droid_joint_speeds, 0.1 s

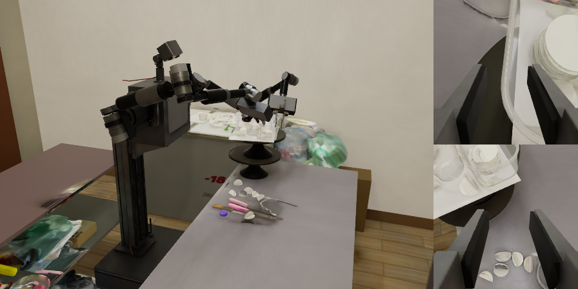R joints 21 79 -13 -79 131 42 -16, 496 70 406, 9 71 -70, 96 -26 -13, 26. L joints -140 -60 113 -89 101 -104 -144, 537 316 323, 3 -59 -80, -96 -24 14, 25. Camera 910 -1675 941, -32 88 -34, 94 34 0

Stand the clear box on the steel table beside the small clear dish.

[0.00, 0.00, 0.00, 0.00, 0.00, 0.00, 0.00, 0.70, 0.11, 0.01, 0.00, -0.04, 0.04, 0.06, 0.04, 0.70]
